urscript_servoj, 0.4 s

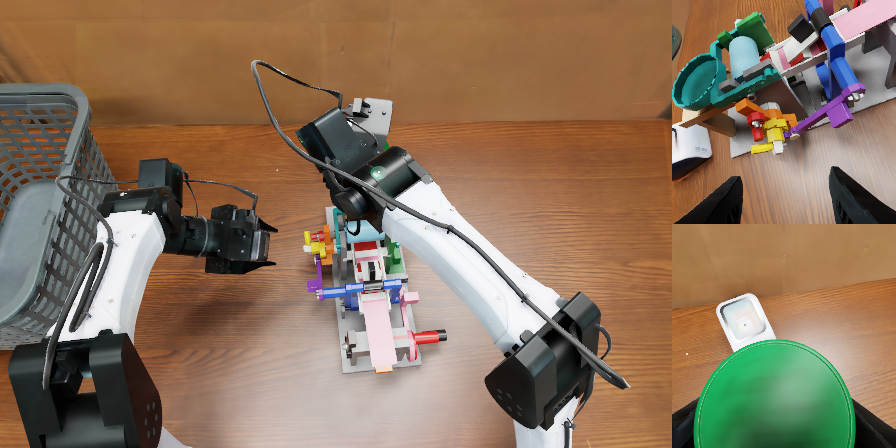R joints 37 117 116 -54 35 37, 469 -14 265, 74 -16 -65, -21 -98 0, 67. L joints 6 100 78 -61 53 107, 349 147 194, 15 -79 -60, -93 9 -36, 48. Camera 20 36 866, 48 0 -88, -2 -100 -1
servoj([0.6515, 2.0378, 2.0204, -0.9398, 0.6110, 0.6479]) # right
rq_move(80) # right
servoj([0.1073, 1.7470, 1.3691, -1.0657, 0.9261, 1.8694]) # left
rq_move(129) # left

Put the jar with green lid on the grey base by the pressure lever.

servoj([0.6608, 2.0131, 1.9382, -0.8720, 0.5910, 0.6325]) # right
rq_move(108) # right
rq_move(130) # left
